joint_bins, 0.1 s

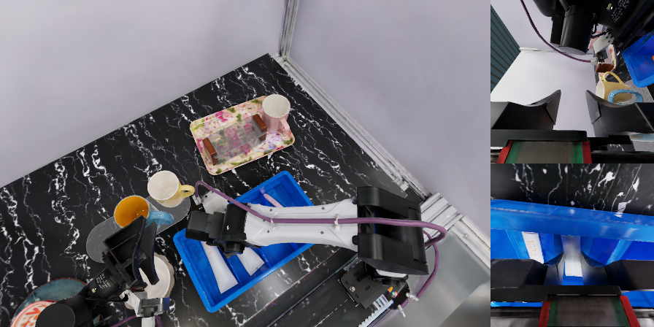R joints 47 113 77 -45 11 43, 259 -38 26, 24 -1 -97, 6 -100 2, 32. L joints -8 101 34 78 71 77, 356 106 209, 18 -98 6, -3 -7 -100, 56. Camera 153 2 757, 35 -24 -91, -56 -83 0

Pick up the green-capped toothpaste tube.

129 123 134 118 129 129 0 128 128 128 128 128 128 169
